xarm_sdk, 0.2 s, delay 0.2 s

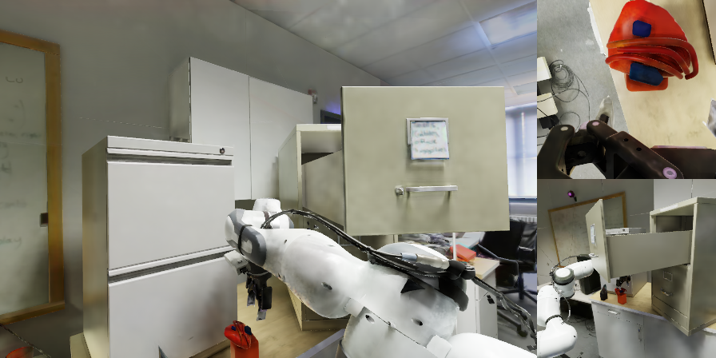R 716 90 164, 8 10 -99, 97 -22 5, 84. Camera 43 514 555, 81 -58 2, -58 -81 -3
arm.set_servo_cartesian([716.0, 90.4, 164.4, 176.9, -6.8, 77.4])
arm.set_gripper_position(850)

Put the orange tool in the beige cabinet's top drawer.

arm.set_servo_cartesian([717.6, 90.6, 138.2, 178.9, -11.4, 79.0])
